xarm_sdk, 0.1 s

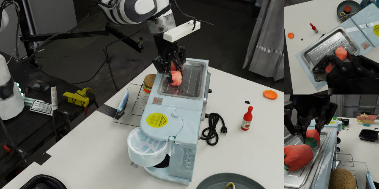R 541 340 222, 40 -11 -91, -26 -97 0, 44. Camera 931 -453 860, -43 64 -63, 83 55 -1
arm.set_servo_cartesian([541.2, 339.6, 222.5, 179.9, -24.3, -14.8])
arm.set_gripper_position(427)

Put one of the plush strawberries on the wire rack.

arm.set_servo_cartesian([539.1, 339.5, 221.7, 180.2, -24.0, -14.9])
arm.set_gripper_position(46)
